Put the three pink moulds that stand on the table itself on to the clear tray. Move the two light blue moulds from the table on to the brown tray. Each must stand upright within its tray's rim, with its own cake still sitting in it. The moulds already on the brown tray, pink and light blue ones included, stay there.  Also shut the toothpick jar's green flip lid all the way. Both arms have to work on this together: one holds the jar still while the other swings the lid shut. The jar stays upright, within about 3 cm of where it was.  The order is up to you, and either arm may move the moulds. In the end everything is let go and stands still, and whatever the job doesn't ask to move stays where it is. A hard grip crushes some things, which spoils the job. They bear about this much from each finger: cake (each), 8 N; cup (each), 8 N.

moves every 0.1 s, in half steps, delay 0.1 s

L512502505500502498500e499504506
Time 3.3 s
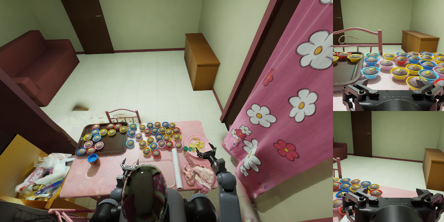C548 R558738383473527592596498529103e574750229 L423779376510528596599498490104e416755214

L542508520500512496500e500518524
L587514540503524492500e498536548
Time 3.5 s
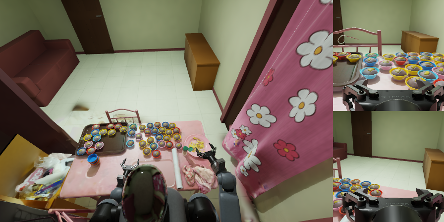C548 R558738383473527592596498529103e574750229 L425779377512527595599497488104e416756215

L626516556503534490500e497550574
L659514563503544490500e497558596
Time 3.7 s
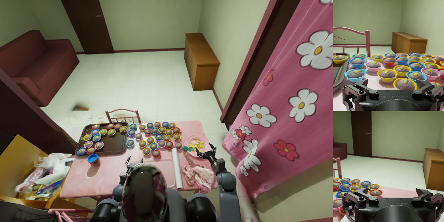C548 R558738383473527592596498529103e574750229 L436780382523526594597494478104e416761221

L683508563503550492500e496558616
L700504552502556496500e496554632
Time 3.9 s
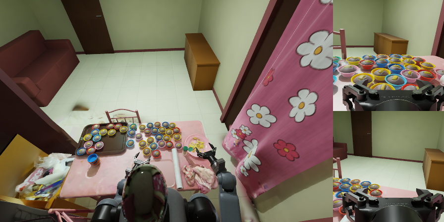C548 R558738383473527592596498529103e574750229 L454781388540523589592491461104e416766231

L707498539504562498500e495544644
L697496524504564502500e494532652
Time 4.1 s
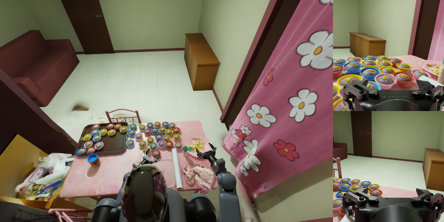C548 R558738383473527592596498529103e574750229 L476781393559521578580491441104e415772245

L678500508501562510500e496518652
L653504498501558514500e497504648
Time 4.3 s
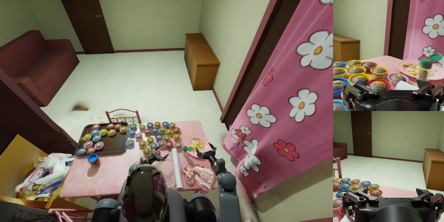C548 R558738383473527592596498529103e574750229 L496780394576522562564493424104e415774261

L623506491501554516500e496492638
L589516488500546518500e495484620
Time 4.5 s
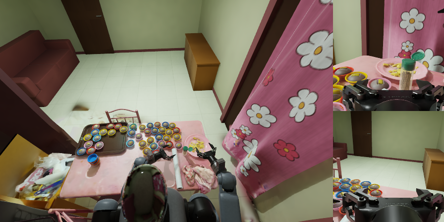C548 R558738383473527592596498529103e574750229 L511780393586526544547496412104e414775276

L561516491501536516500e495480596
L539516493499524514500e498482570
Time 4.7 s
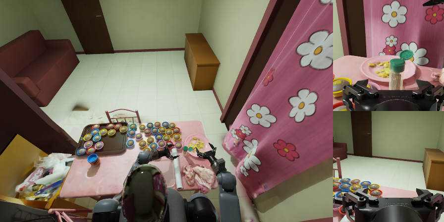C548 R558738383473527592596498529103e574750229 L520781391590531530532499405104e414773287

L520512498499514510500e498488542
L508506497500506504500e501494516
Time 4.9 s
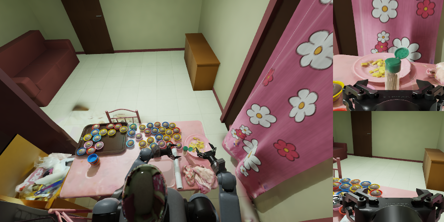C548 R558738383473527592596498529103e574750229 L523782391591535524525500403104e413771293

hold
hold
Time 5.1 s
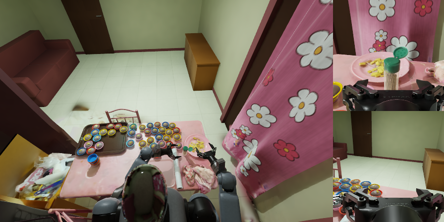C548 R558738383473527592596498529103e574750229 L524782391591536522524501403104e413771295

hold
hold
R500514500496486498460 L522510506500500500460
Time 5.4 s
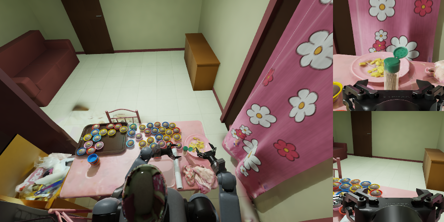C548 R558738383473527592596498529103e574750229 L524782391591536522524501403104e414771295

R498528500494472495460 L541518512500500500460
R510548503491460493460e600428523 L549518512500500500466e509490533
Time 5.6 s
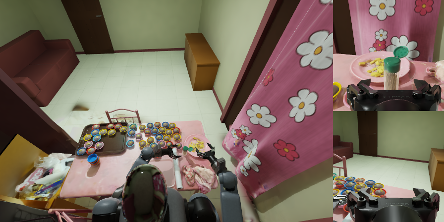C548 R557740383466529590593497536083e579747230 L527784391591536522524500403084e415771296

R510562503487450493460e616414547 L545518514500500502485e501486536
R520572504485448489460 L539522514500500502495
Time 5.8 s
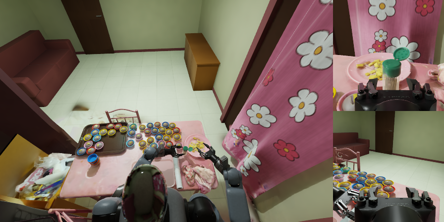C548 R556744383451532581585496553056e589740234 L532786392591536522524500403063e417770299

R516572503485448491460 L541518512
R516564505487452491467 L524512506500500500473e494488526
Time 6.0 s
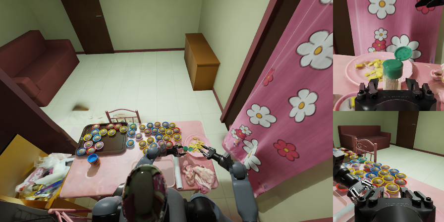C548 R556751382437538568572496570027e600732242 L536787394591536522524500403060e418769302

R516560505487454493481 L506502505500500500473e473486528
R509570507489462493500 L493502505502500502482
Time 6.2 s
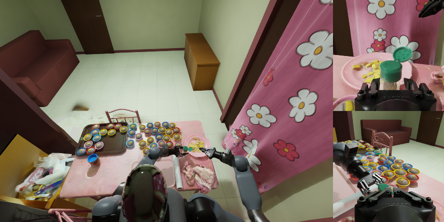C548 R556757382426542553557497582003e607725252 L539788394591536522524500403046e418768303

R507582513493470493500 L498502502500500502494
R495584508494482497500 L498502502500500500494
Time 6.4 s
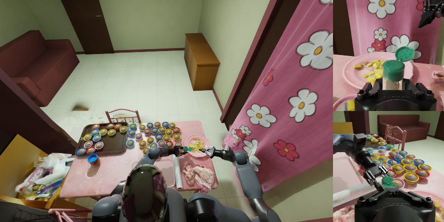C548 R556764382421546541545499589000e612720262 L539788394591536522524500403040e416768305

R497576512 L498500502500500500494e476488518
R493542505 L498502502500500500504e476488518
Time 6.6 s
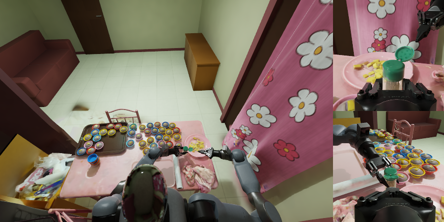C548 R556773383419547536541500591000e612720268 L539788394591536522524500403040e416767305

R498510504
R501496506
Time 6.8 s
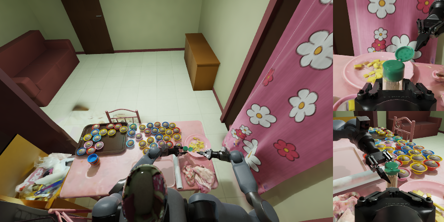C548 R555776383419547536541501591000e612722269 L538788394591536522524500403040e414766307

hold
hold
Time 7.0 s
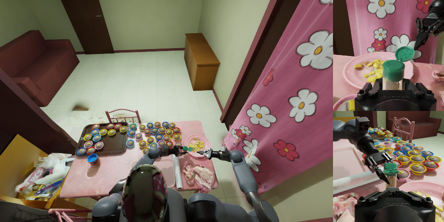C548 R555776384419547536541500591000e612722269 L538788394591536522524500403040e414766307

hold
hold
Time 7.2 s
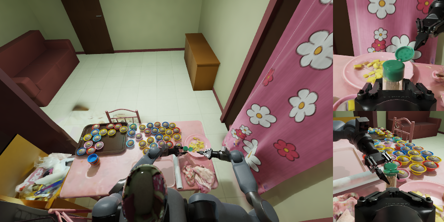C548 R555776384419547536541500591000e612722269 L539788394591536522524500403040e414766307

hold
hold
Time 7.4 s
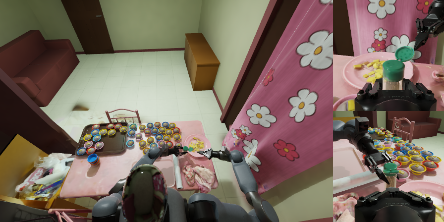C548 R555776384419547536541500591000e612722269 L539788394591536522524500403040e413766307

hold
R477502510
R454506518
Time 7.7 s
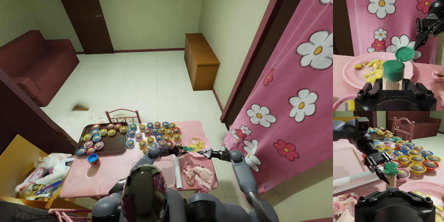C548 R555776384420547536541500591000e611723269 L539788394591536522524500403040e413766307

R444490517
R448476517
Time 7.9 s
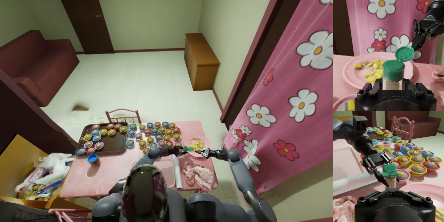C548 R550777386420547536541500591000e611725271 L539788394591536522524500403040e413766307

R454464518
R457462514
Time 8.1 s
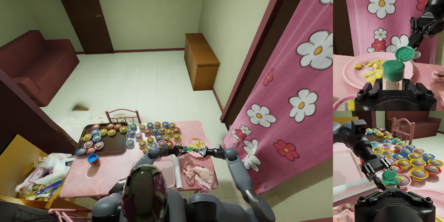C548 R545774388420547536541500591000e610726272 L538788394591536522524500403040e413766307

R452474518
R448490519
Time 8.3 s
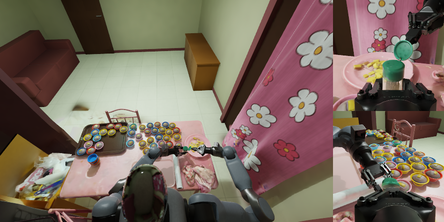C548 R541771390420548536541500591000e610726274 L538788394591536522524500403040e413766307

R450512516
R454524516
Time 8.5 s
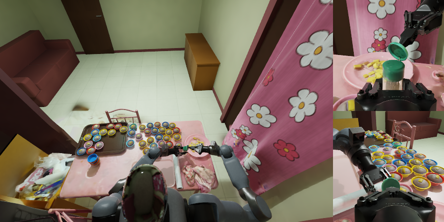C548 R536771392420547536541500591000e609729276 L538788394591536522524500403040e413766307

R473518508
R492504501
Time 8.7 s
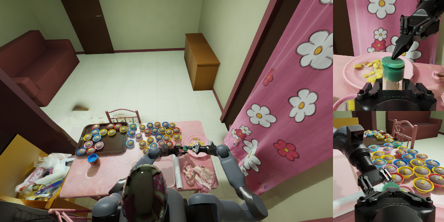C548 R532773393419547536541500591000e607731278 L538788394591536522524500403040e413766307

R502498502
hold
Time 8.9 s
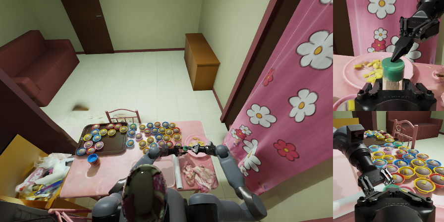C548 R531774394419547536541500591000e607732278 L538788394591536522524500403040e413766307

R500504502
R500508502
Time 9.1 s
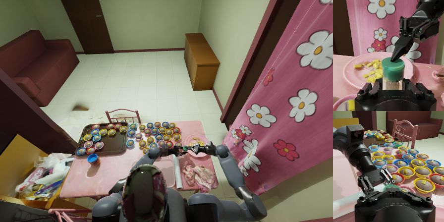C548 R532774394419547536541500591000e607732278 L538788394591536522524500403040e413766307

R498512500
R496516500
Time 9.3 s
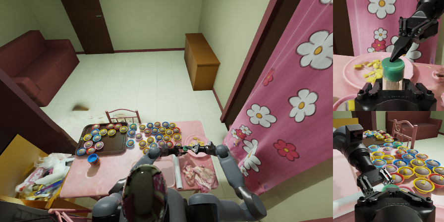C548 R532774394419547536541500591000e606733279 L538788394591536522524500403040e413766307

R500500500
R500500500500500500500
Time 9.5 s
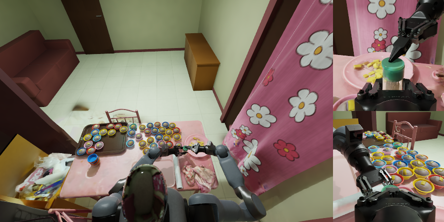C548 R531774395419546536541499591000e606733279 L538788394591536522524500403040e413766307

hold
hold
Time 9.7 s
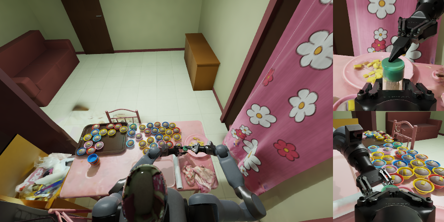C548 R531774395419546536541499591000e606733279 L538788394591536522524500403040e413766307

hold
R498474500498500498540 L500500500500500500540
R494444501497500494540 L500500500500500500540
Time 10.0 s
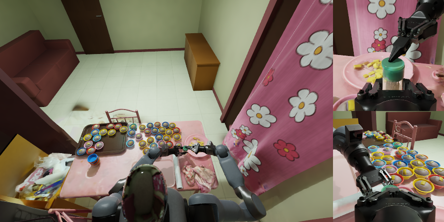C548 R531774394419547536541500591004e606732279 L538789394591536522524500403044e413766307

R479462512491498471540 L473482491500500500535
R462500519482496450540 L445468483500502500516e434488492
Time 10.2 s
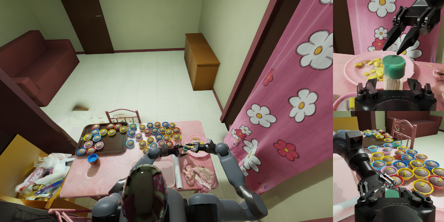C548 R531770395423553535542501591034e607730281 L537789394590537522524500403073e412766307

R460512518482494452540 L409458486502506504506e407474502
R470512523485494461530 L390456490503510512500
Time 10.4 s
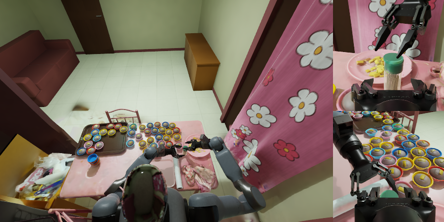C548 R528772397434570530541500591061e607728290 L529787392590538521523499403083e404764306

R484514521488498473514 L380464513504516526500
R490506517493498483505e517414558 L383476532505524539500
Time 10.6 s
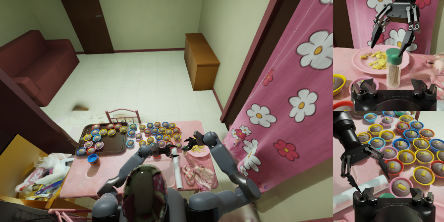C548 R526774399444579525539500592080e606725299 L516785392588545517519500402084e395759308

R503510514493500483500 L381480545506526545500
R509510513496500482500 L377492547504526547500
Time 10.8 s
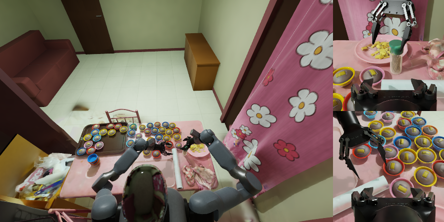C548 R524775400448582522539500592082e607717305 L504783395581558509509504400084e388751316

R505510512494498481500 L377494547502526548500
R505510512494500481500 L377494549502526548500
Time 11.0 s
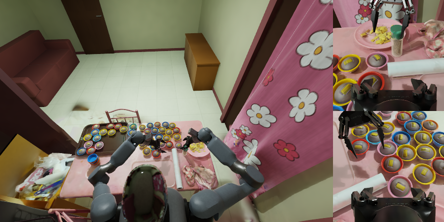C548 R524776401453586520539500592083e608707310 L490783399570571502498505400084e384740325

R504510520494500479500 L375492551504526547500
R504514518490498475500 L375496551502526546500e504386565
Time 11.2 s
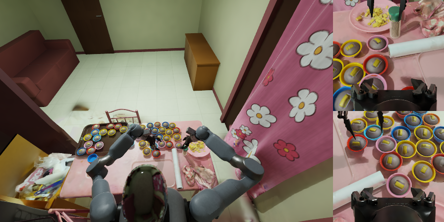C548 R524778402458589517539500592083e607696317 L477783403556583496486504401084e383729333

R504516524491498469500e432366590 L412516536501520538500e513410551
R507518529489500465500 L443534527501514528500
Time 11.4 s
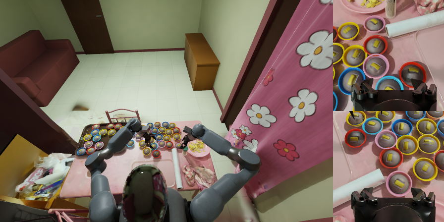C548 R524780404467593513538501592083e601684325 L465783408542591492477502403084e384719339

R506536527491500471500 L475530506499510514500
R504554526494500477500 L496506502
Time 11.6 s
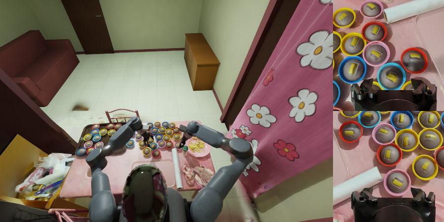C548 R523782406477597509538500593083e592673335 L460787410533594491473500404084e386715341

R505540509495500488500 L504496500e495474506
R504514500 L506496499e495476506
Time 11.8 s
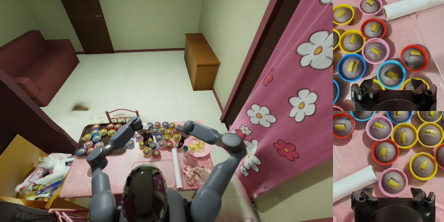C548 R523787408484598507537499593083e586671340 L460788410533594490473499404084e386714342

R506502501
L504498498
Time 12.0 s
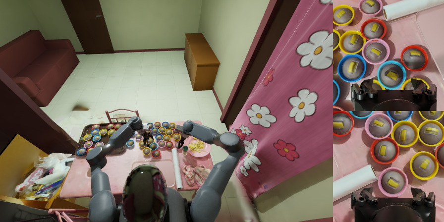C548 R523788409485599507537499593083e585671341 L460788411532594490472500404084e386712342

L506502497
L504500496
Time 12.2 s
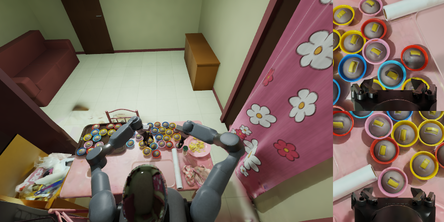C548 R523788408485599507537499593083e585671341 L460788410532594490472500404084e386712342

hold
hold
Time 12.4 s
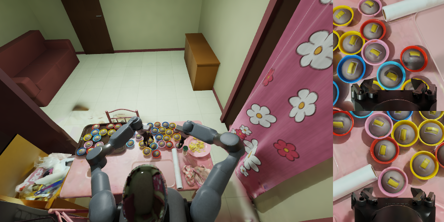C548 R524788408485599507537499593083e585671341 L460788410532594490472500404084e386712342

hold
hold
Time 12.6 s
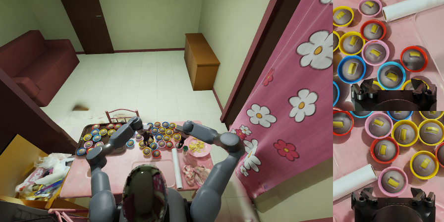C548 R524788408485599507537499593083e585671341 L460788410532594490472500404084e386712342

hold
R495520506500496500500 L508522499
R489542511500490500500 L516544497
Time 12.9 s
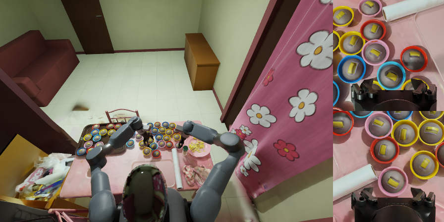C548 R524789409485599507537499593083e584672341 L460788410533594491472500404084e386712342

R489550507500492500500 L517550491
R491542505e468498523 L513540493e508496505
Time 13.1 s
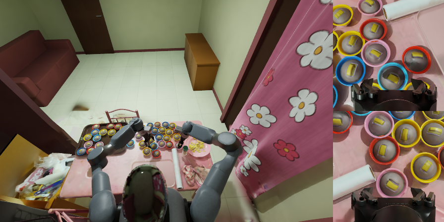C548 R523793410484599506534499594083e582673343 L462792410533594490472500404084e387714343

R493534505500498500495e466488521 L510534497500500500495e505488507
R495528506500498498495 L506530499500500502495
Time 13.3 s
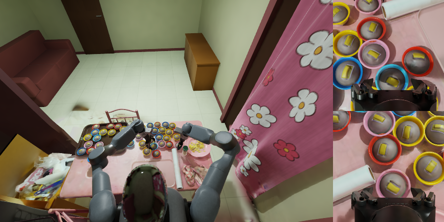C548 R522798410484599506534500594082e579674345 L464796409533594490472500404083e388714343

R499514506500500500495 L504518498500500502495
R498508500500498500495 L502508498500500500495
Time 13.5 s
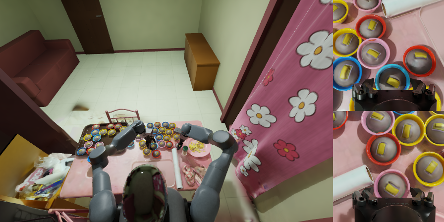C548 R522800410484599506533500594079e577674347 L464799409533594490472500404080e388713343

R498502502502498500495 L500502500500500500495
R496500500500500500495 L500502498500500500495
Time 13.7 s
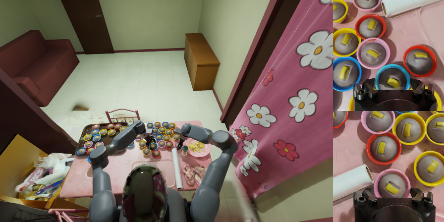C548 R522800410484599506533500594076e577674347 L464799409532594491472500404077e388714343

R496500498500500500495 L500502498500498500495
R496500500500500500495
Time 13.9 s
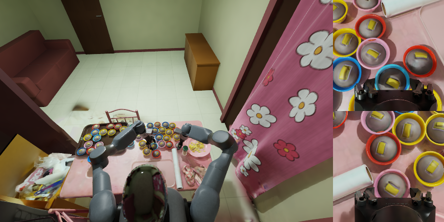C548 R522800410485599506533500594073e577674347 L464799409532594491472500404074e388714343

hold
hold
